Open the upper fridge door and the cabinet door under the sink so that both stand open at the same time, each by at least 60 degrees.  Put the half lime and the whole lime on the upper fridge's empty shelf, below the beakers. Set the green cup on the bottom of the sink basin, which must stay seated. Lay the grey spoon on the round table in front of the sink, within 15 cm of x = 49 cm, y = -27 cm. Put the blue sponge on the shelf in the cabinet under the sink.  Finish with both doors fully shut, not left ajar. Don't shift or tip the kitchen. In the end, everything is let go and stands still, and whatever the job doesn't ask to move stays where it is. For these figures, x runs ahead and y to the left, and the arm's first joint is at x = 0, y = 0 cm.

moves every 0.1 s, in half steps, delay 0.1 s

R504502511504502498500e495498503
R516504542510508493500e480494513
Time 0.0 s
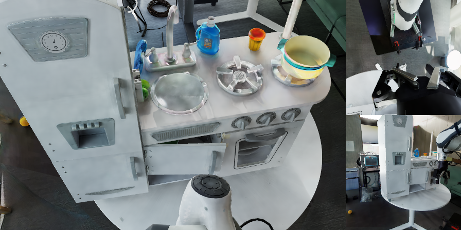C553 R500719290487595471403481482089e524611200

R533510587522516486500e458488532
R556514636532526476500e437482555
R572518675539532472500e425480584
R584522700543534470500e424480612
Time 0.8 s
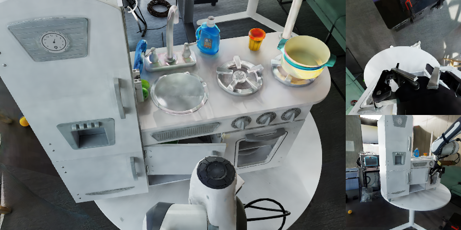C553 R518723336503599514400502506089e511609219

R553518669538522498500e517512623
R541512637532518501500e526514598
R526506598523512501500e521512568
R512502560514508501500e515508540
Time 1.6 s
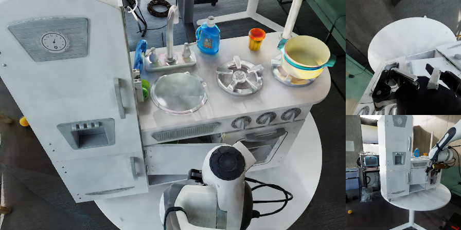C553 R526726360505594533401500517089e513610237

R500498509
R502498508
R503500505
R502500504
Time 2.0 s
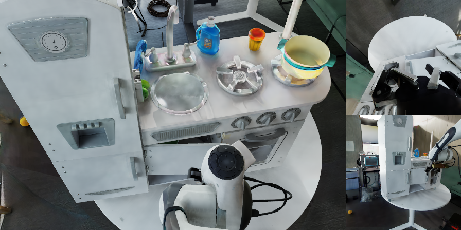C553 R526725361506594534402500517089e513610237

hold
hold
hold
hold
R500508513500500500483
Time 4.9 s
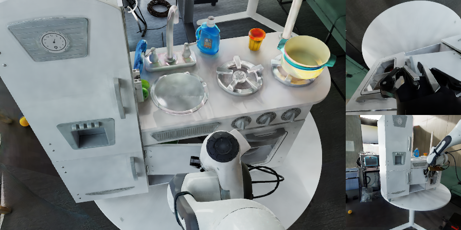C553 R527734375506594534402500517041e520616253

hold
R499500498500500500460
R499500498500500500460
R499500498500500500463
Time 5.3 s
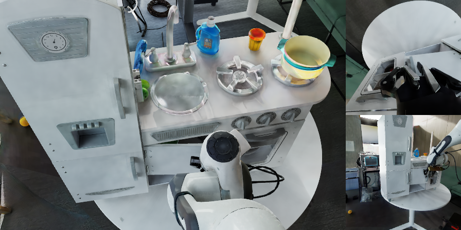C553 R527734375506594534402500517023e520616253

R499500498500500500473
R499500498500500500483
R499500498498502501486
R499500498498502501486
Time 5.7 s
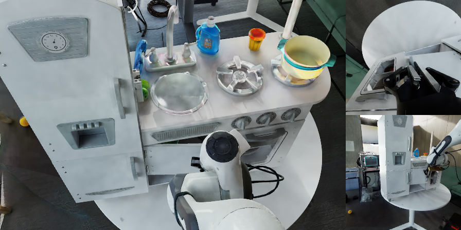C553 R527734375506594534401500517015e520616252

R499500498498502501486
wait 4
R498500483498506501490
R493500467500510500490
R486500441500518500490
R480500417500524500490
R471500402502526499490
R463500395502526499490
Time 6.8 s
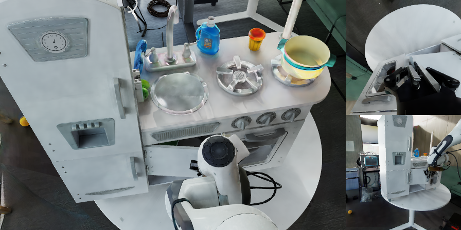C553 R525734367510594532404500529014e517614247

R454500395504524498490
R448498396504522498490
R442498402505520497490
R435498406505518497490
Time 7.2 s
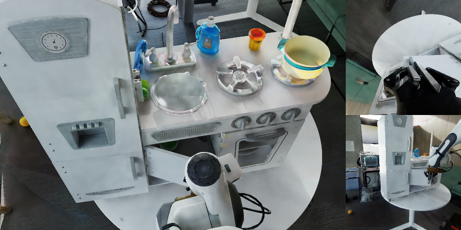C553 R521734356513594530409499542014e513611239

R429498411504518495490
R425496416504516495490
R418496421504516495490
R414496426503516494490
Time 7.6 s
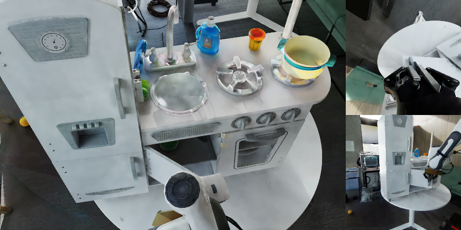C553 R511734344518594529417499556014e507609230

R409496433503514494490
R406496440503514494490
R403494448502512492490
R402494453501510493490
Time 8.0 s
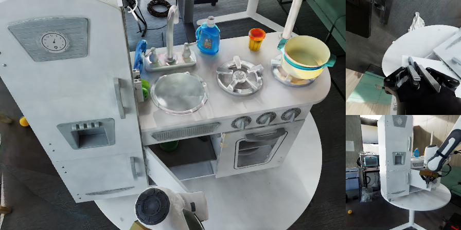C553 R501735337522594527426498567015e503609224

R399494461501510493490
R404494470501508493490
R428494480499504494490
R439494488496502493490
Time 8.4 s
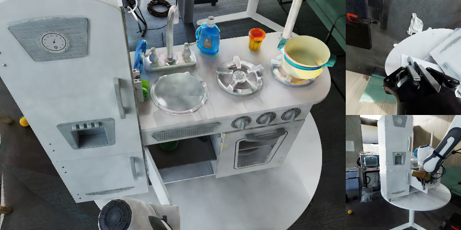C553 R487735332525593526433497574016e499609221

R451494493496502493490
R453494494496502493490
R457494496496500493490
R469494497496496493490
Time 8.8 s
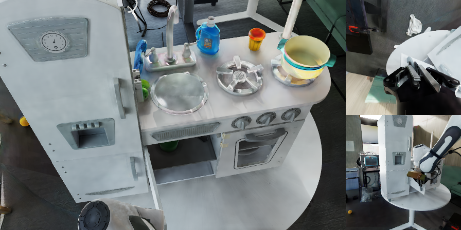C553 R481735330526593525438497578016e498609222

R474494498496496493490
R477494499496496493490
R475494500498496492490
R475492500498494492490
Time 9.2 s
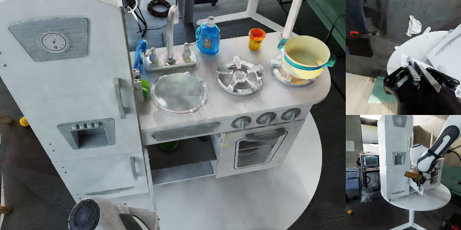C553 R477735330527593523441497580016e498610223

R475492500498494492490
R477492499496494493490
R482492501496492493490
R487492500496490493490
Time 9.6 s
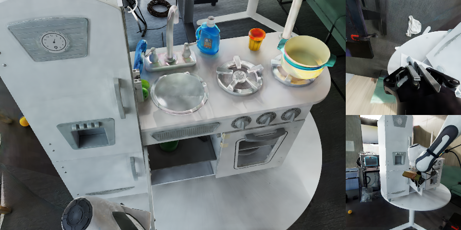C553 R475735330528593523443497582016e498610224

R491492500498490492490
R491494500498488492490
R493494499498488492490
R494494501496488493490
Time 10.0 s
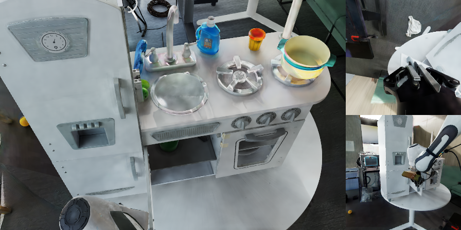C553 R474735330528593523442497582016e498610225

R496494500496490493490
R498494501497492495490
R500494500498494496490
R503494501
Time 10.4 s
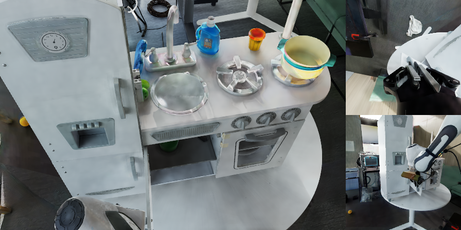C553 R473735330529593523440499580016e498610225

R504494503
R504494503
R504494503
R504494503
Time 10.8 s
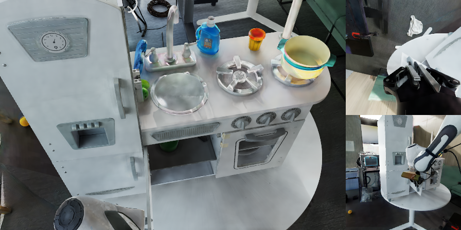C553 R473734330530593523439500579017e498610225

R502494504
R501494502
R501494502
R501494502500500500514
R499494503
R494488501500500500516
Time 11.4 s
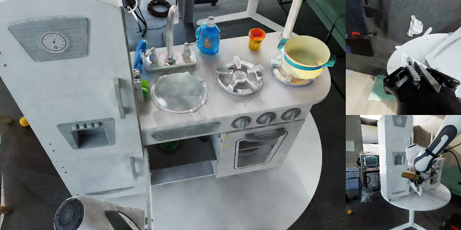C553 R474734330530593523438501578023e498610225

R488490495502504504509
R474476482502502504505
R460458476502500504500
R466428480506486499500
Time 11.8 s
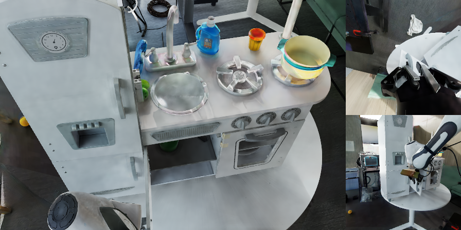C553 R471727331530592524437501578036e497610219

R480406484511472494500
R499394489513462491500
R514390492515458490500
R520392498518458490500
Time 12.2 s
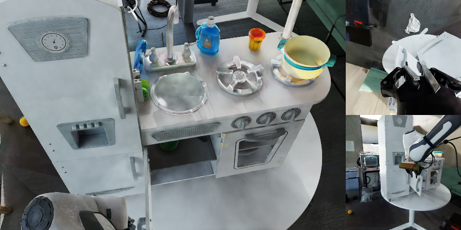C553 R466708331529589535423500564036e495611206

R523400504519456492500
R522410515519456494500
R518418529519456497500
R513430545521456500500
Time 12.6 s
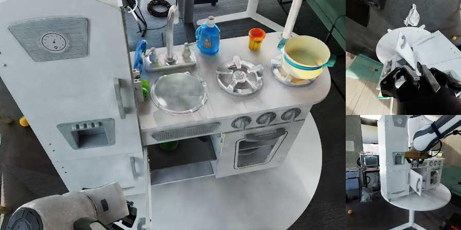C553 R468687333525583550410501543036e498614193

R509438559520458503500
R506444565520458503500
R504446571520458503500
R501444572520458503500
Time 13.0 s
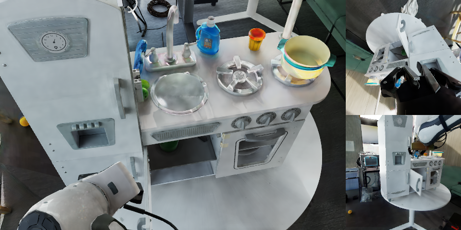C553 R469671341514576564402500522036e502615189

R498440576520458503500
R495442578518458504500
R490444583518458504500
R487454589515458506500
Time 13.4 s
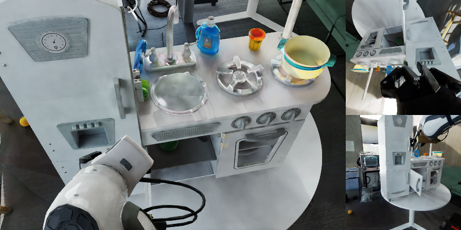C553 R470654349501567574400501500036e508613191

R485462597514460504500
R481488599507472505500
R480512597503482505500
R478530589501490506500
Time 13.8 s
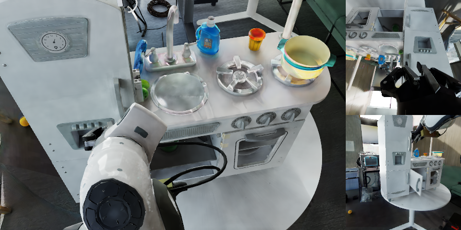C553 R470643358488562578401503483036e513611198

R478538580499492507500
R482544562499496507500
R485546556498498508500
R489548551497500506500
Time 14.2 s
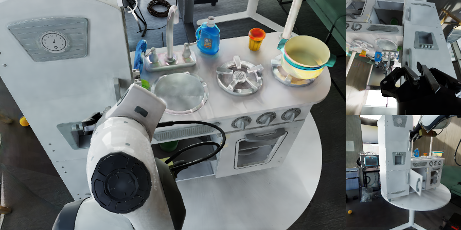C553 R468641365486561578402503479036e513610204

R489550551497500506500
R489550551497502506500
R489552551497502506500
R492552552497502506500
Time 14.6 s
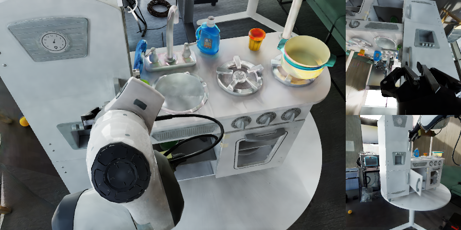C553 R468641367485561578402503479036e513609207

R492552548497502506500
R493554542497502506500
R495554537497502506500
R498554533498502505500
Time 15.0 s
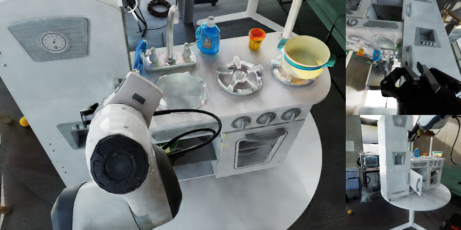C553 R467641369485561578402503479036e512609209

R497552531498502505500
R498552530498502505500
R496548527498502505500
R496536518498502505500
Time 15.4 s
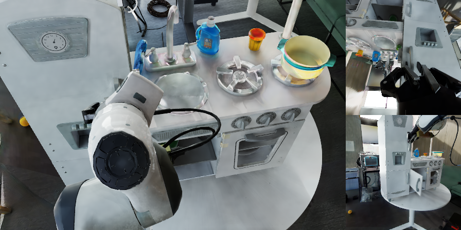C553 R467645372485562577402502479036e512609212

R495520507
R496504497
R500494491
R501492490
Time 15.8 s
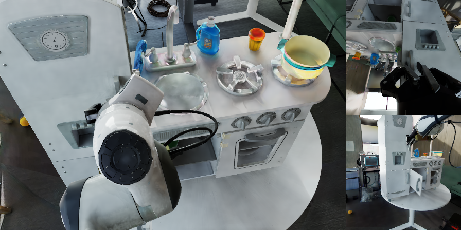C553 R466648375484562577402500479036e512608215

R504494491
R507496492
R507498492
R506502494
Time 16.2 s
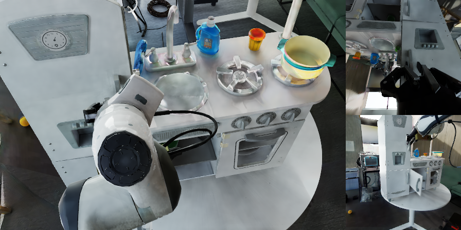C553 R466647374484561577402499480036e512608214

R503504496
R502504499
hold
hold
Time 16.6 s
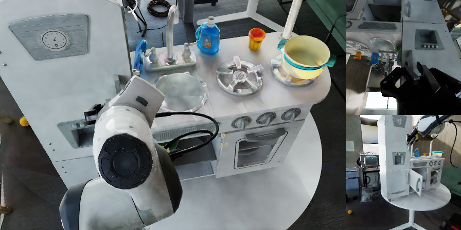C553 R467648373484561577402500480036e512608214

hold
hold
R500500500500500500464
R500500500500500500464
R500500500500500500467
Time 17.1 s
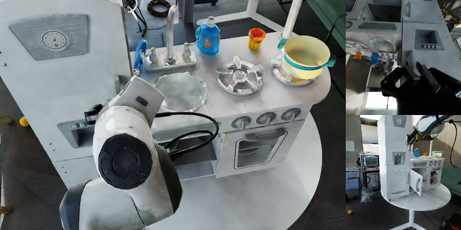C553 R467648373484561577402500480023e512608214

R500500500500500500478
R495500498500500500488
R495500498500500500489
R495500498500500500489
R495500498
R495500498
R495500498
R495500498
R492500481500508500490
R492498464498516501490
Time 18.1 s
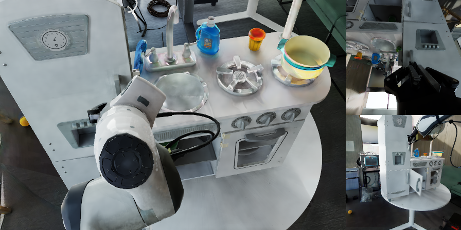C553 R467648373485561577402500481012e511609212

R488498436498526501490
R483498414498532501490
R476498401498534501490
R469498396498534501490
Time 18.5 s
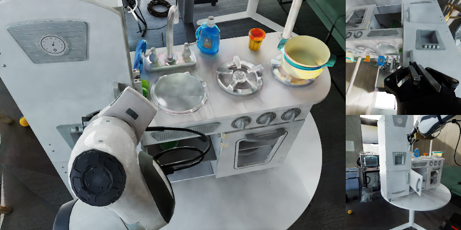C553 R467648365498563578400500497012e507610205

R460498397500534500490
R453498398500534500490
R446498404503532501490
R440496410501532502490
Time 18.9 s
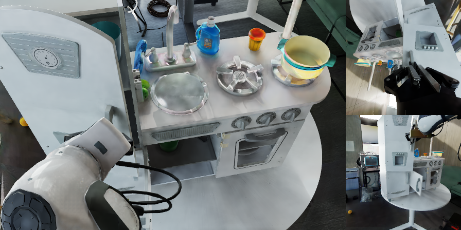C553 R463648349514564575402500518013e501614193

R434496417501530502490
R431496424500530500490
R427496433498532501490
R425496441496532502490
